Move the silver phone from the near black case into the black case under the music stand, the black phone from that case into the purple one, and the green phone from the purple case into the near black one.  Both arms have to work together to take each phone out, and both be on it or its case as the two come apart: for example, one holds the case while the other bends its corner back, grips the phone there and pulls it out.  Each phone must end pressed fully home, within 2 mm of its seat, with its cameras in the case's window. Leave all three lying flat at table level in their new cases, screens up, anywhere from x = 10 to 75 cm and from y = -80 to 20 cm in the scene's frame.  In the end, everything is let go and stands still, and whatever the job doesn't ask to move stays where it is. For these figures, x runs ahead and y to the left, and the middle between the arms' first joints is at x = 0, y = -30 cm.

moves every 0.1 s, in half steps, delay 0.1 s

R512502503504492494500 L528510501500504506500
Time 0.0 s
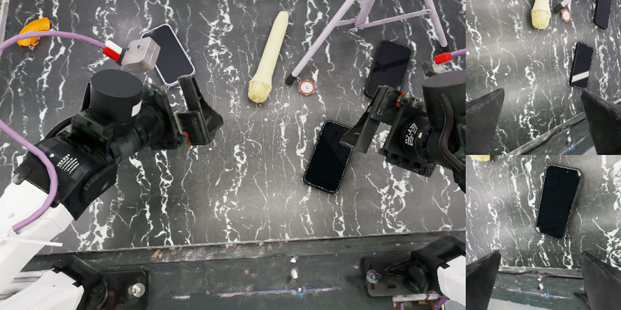C572 R553662306476581553591538482091 L481656316548558566584448485091

R524504503508486490500 L556522505499506514500
R536504506513478485500 L580530508499508520500
R530502505513482487500 L567510513503506514500
R530498507515478487500 L563498523509502512500
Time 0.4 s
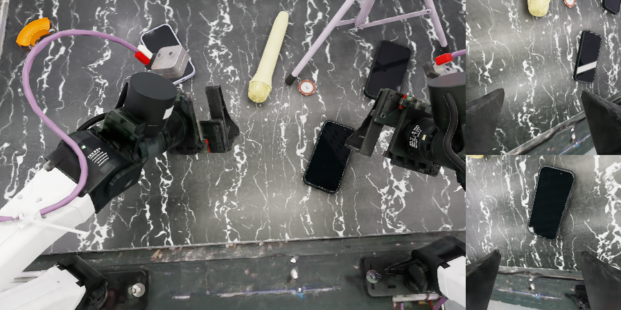C572 R557664306478581554594533489091 L491664314546566559588456480091

R528500507517474485500 L565492527511500511500
R537502512517472483500 L581500528511502515500
R527498511517476487500 L569500521510502510500
R525496513519474487500 L567502523509502512500
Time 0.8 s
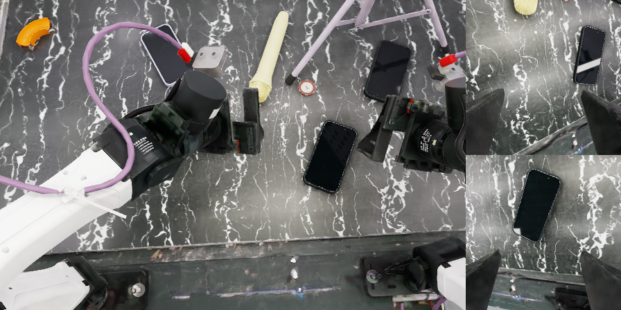C572 R562665306479580556596527498091 L501667315543570558590464476091

R525496513519472487500 L567498525509500512500
R531496516521472485500 L585500528509502514500
R525494515519476487500 L565506517505504514500
R523496515519474487500 L559514513503504516500
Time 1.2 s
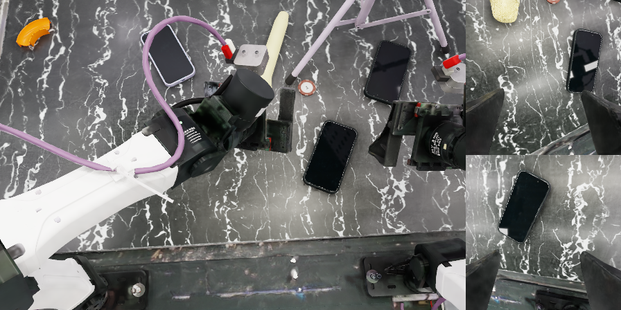C572 R567665307478579558598520509091 L513669318541571558591470472091

R525496515519472485500 L557516513503502518500
R533496518521470483500 L575514516505504520500
R525494515519474487500 L562514509505504518500
R523494515519472487500 L558520505503506520500
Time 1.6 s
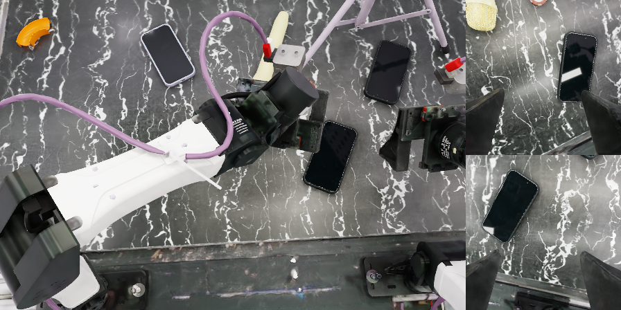C572 R573666308478577560597512520091 L525674319536575556593478469091

R523494515521470485500 L554520511503506522500
R529496515521468483500 L571518515505506524500
R523494515519474487500 L556518509505506522500
R523494515521472487500 L550524500503508526500
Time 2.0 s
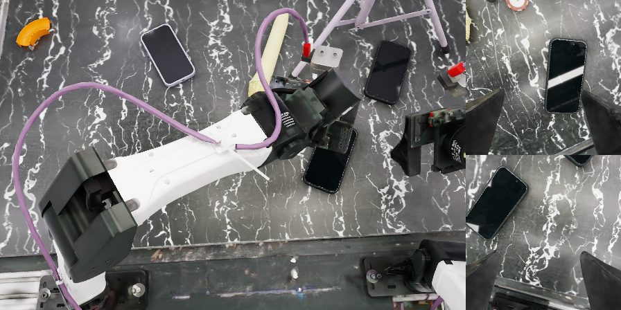C572 R577667308477575562595504531091 L537678321532577555593485466091

R523492517521470485500 L548524502503508528500
R529496517523468483500 L563522513505510528500
R521494515519472487500 L546522506503508524500
R525496515521468485500 L520550497501506524500
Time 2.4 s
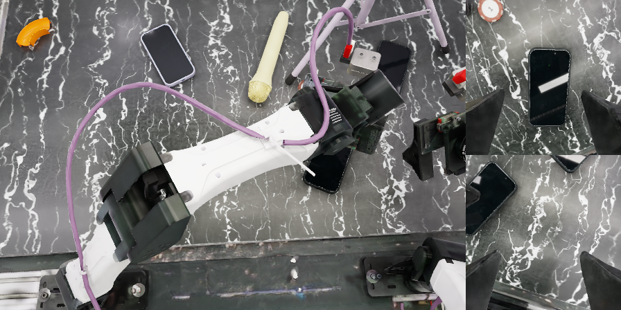C572 R582667309476572565591495540091 L548682322529579554592493462091

R531496518523464483500 L502566496501504522500
R529498515521468483500 L500556502503502516500
R535502518523462481500 L502536506506502510500
R537502520525456477500 L504510506506502506500
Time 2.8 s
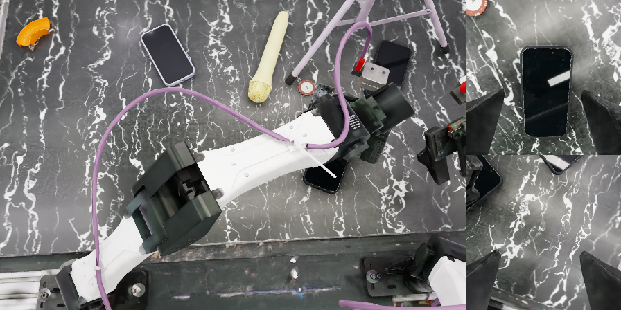C572 R587667310475570566586485548091 L548691321523583552592499461091

R547502520527452475500 L506490508508502502500
R551502521529448471500 L506488508508502500500
R543500520529446473500 L506490506508502500500
R533496518529450475500 L506490506508502500500
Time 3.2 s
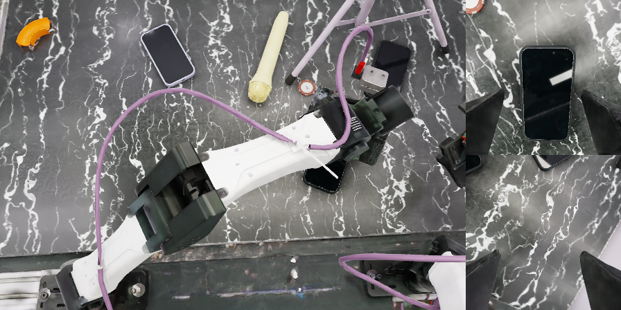C572 R598670312472568568574471560091 L548691321523582552592499461091

R523490515527456479500 L506492506506502500500
R509482514523466485500 L504492504
R505480512521472489500 L504494504
R505478512518476491500 L502496502
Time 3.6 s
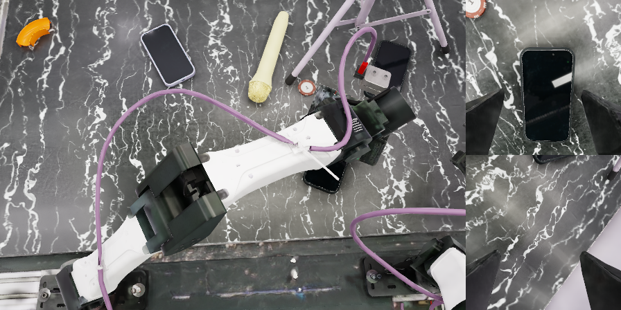C572 R602672312468566567561460568091 L548690322523581554592501460091

R509480512516478493500
R511478513516480495500
R511476513516482495500
R513474513516482495500
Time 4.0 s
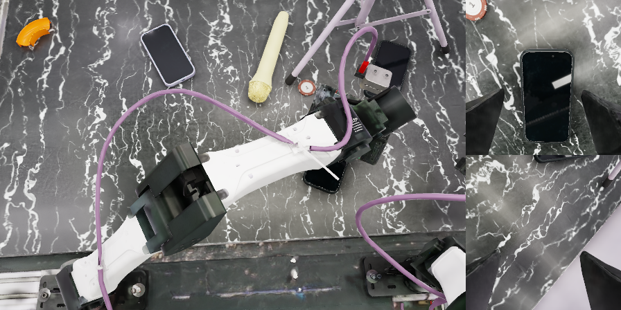C572 R604673313465566567554456572091 L548690322523581554592501460091

R507472512514484495500
R503470512514488499500
R497472512512492501500
R496474510510496502500
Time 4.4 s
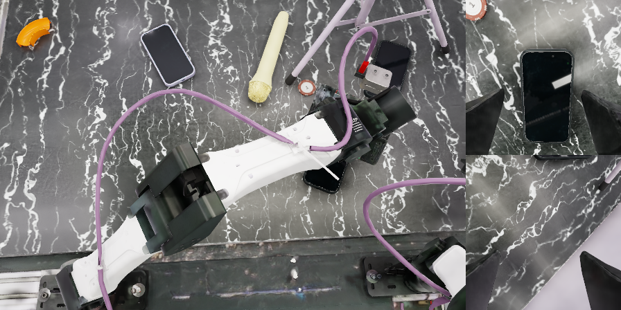C572 R606673313464565567548451573091 L548690322523581554592501460091

R496474508508496504500
R496474508508498504500
R496476508508498504500
R496486506504500504500
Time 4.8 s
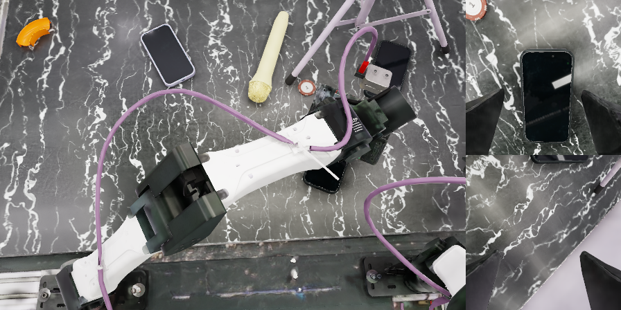C572 R606670314463562569548449572091 L548690322523581554592501460091

R496494502
hold
hold
hold
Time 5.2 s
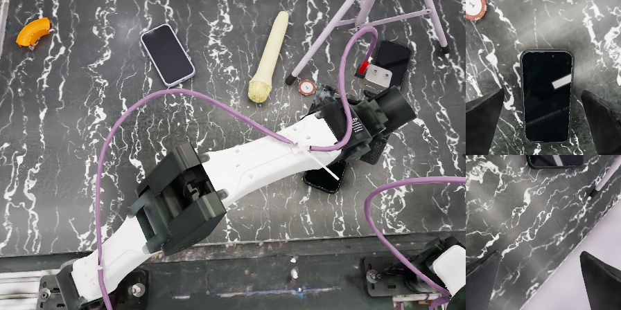C572 R605670314462562569548450572091 L548690322523581554592501460091

hold
L508516504
L514528509
L516532509
L514540509
L510540506500498502500
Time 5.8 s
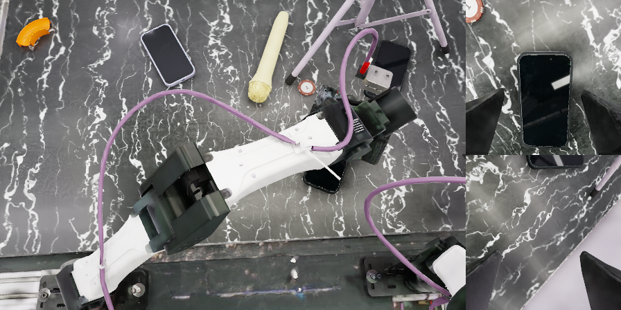C572 R605670314462562569549450572091 L550693323523581554592501460091

L508532506
L506528504
L504526504
L502530502
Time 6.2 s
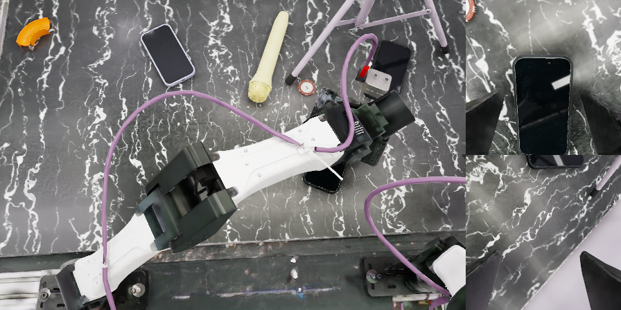C572 R605670314462562569549450572091 L551695323523580555592500460091

L500536502
L498542500
L494542498
L492538498
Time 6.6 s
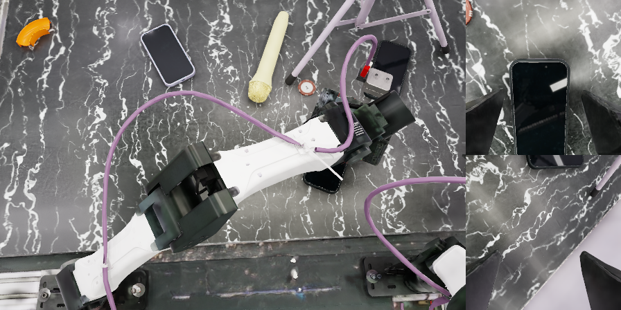C572 R605670314462562569549450572091 L551696324524580555592500460091

L492532498
L494528498
L494528498
L492526498
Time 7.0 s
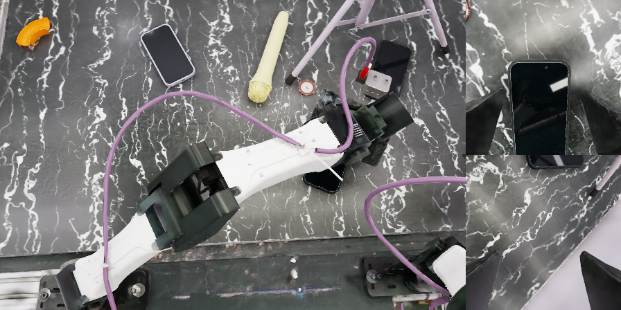C572 R605670314462562569549450572091 L551698324523580555592500460091

L492520498
L496508500
hold
L502494502
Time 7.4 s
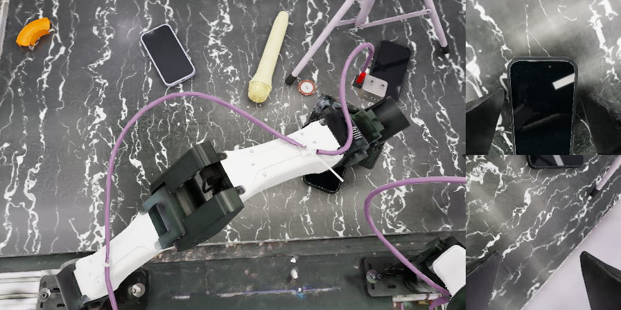C572 R605670314462562569549450572091 L550701323522581554592502461091

L502494500
L502494500
L502494500
L502496500
L502496502
L502496500
L502496502
L502496502
L502496502
L502496502
L502496500
L502496502
L502496502
L502496502
hold
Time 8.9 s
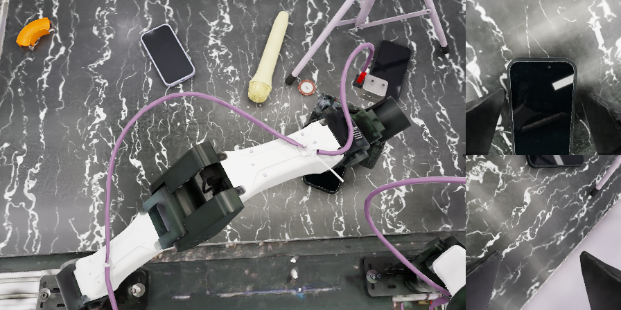C572 R605670314462562569549450572091 L551700324522581555592501461091

hold
L498502498
L498502498
L498502498498500500460
L498502498498500500460
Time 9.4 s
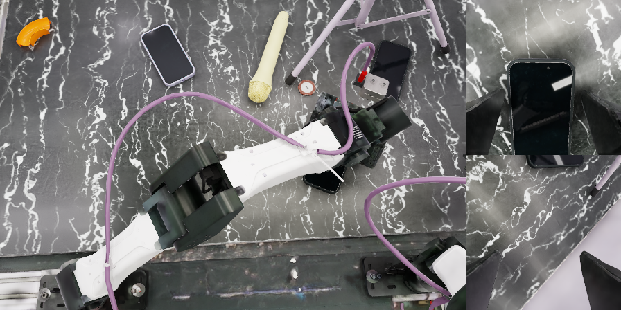C572 R605670314462562569549450572090 L551700324522581555592501461079

L498502498498500500460
L498502498498500500460
L498502498498500500460
L498502498498500500460
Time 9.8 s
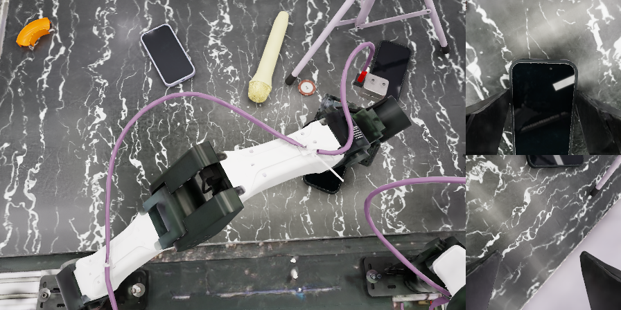C572 R605670314462562569549450572090 L551700324522581555592501461075

R470500499506494496460 L488482501
R440502499510490490460 L476460503
R412506496515486489460 L466440504
R426520492506492496460 L468440502
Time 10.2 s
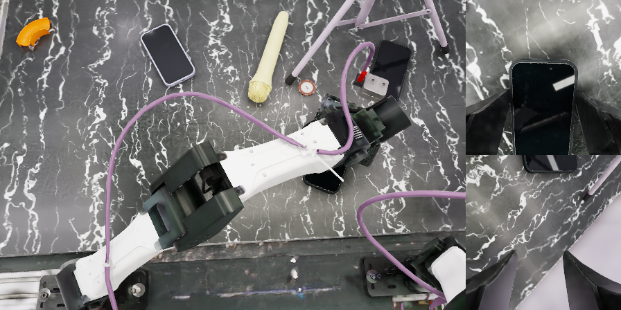C572 R597666315462558572538440570040 L549700323521582554592502461075

R432526493504496498460 L458418506
R436528497502498498473 L459398512
R418534494504494496494 L457382514504502494490
R440526495 L469390513506504492490
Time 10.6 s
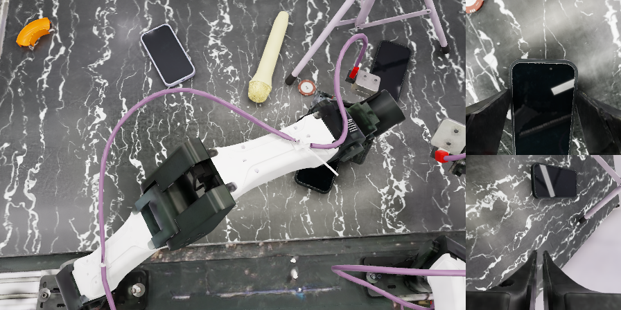C572 R585667314459556571531435569002 L544695324519583552593503462075

R458524500502504498500 L453398516506502490490
R466530502498506498500 L437410517504502490490
R458530500500504496500 L425420516502502490490
R452526500504502494500 L423422528505500484490
